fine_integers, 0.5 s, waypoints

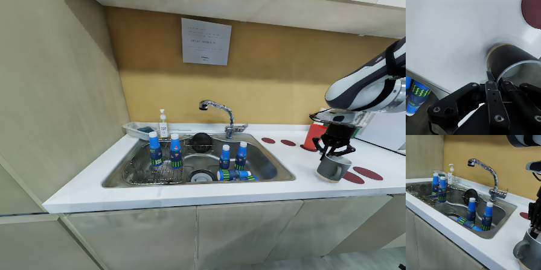R 471 -224 88, -5 4 -100, -85 -52 2, 6. Camera 122 382 379, 89 -13 -43, -12 -99 5
47103,-22367,8753,-27284,15376,894,575

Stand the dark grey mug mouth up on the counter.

48411,-22909,8535,-27487,14858,569,2
